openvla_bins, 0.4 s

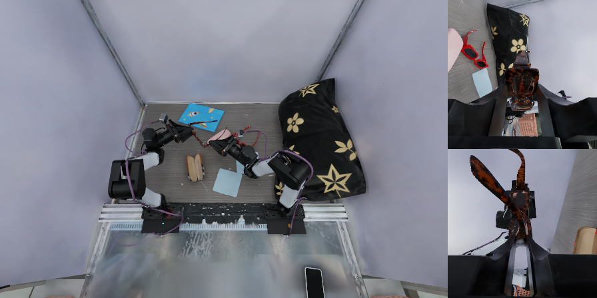R -57 -31 876, -78 -60 18, -4 33 94, 17. L -166 -91 889, 80 -54 26, 7 -34 -94, 45. Camera 954, -1 -50 -87

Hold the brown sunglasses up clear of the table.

128 128 128 128 128 128 15 128 128 128 128 127 129 85
